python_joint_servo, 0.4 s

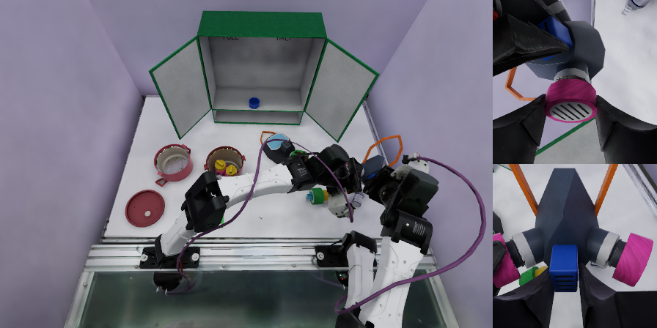R joints -27 27 43 -47 -9 10, 189 -358 198, 81 -23 -54, -41 -89 -22, 24. L joints -69 125 112 -17 13 105, 224 -298 209, 8 -86 -50, 8 51 -86, 52. Camera -107 37 850, 49 0 -87, -1 -100 0
right.servo_j([-0.463, 0.471, 0.746, -0.828, -0.159, 0.183])
right.gripper.move(0.024)
left.servo_j([-1.212, 2.190, 1.947, -0.300, 0.230, 1.841])
left.gripper.move(0.052)

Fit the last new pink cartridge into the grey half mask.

right.servo_j([-0.460, 0.475, 0.745, -0.856, -0.181, 0.177])
right.gripper.move(0.000)
left.servo_j([-1.207, 2.172, 1.928, -0.316, 0.233, 1.838])
left.gripper.move(0.017)
